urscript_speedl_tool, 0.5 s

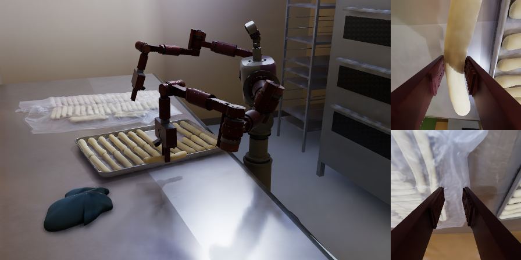R -365 630 2274, -29 95 -7, 26 1 -96, 25. L -124 695 1559, 0 100 0, -37 0 93, 26. Base. Camera 777, 0 34 94, 100 0 0

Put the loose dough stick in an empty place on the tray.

speedl(in_tool([0.000, 0.000, 0.000, 0.00, 0.00, 0.00]), a=5) # right
rq_move(188) # right
speedl(in_tool([0.000, 0.000, 0.000, 0.00, 0.00, 0.00]), a=5) # left
rq_move(187) # left
set_base([0.001, -0.010, -0.060])
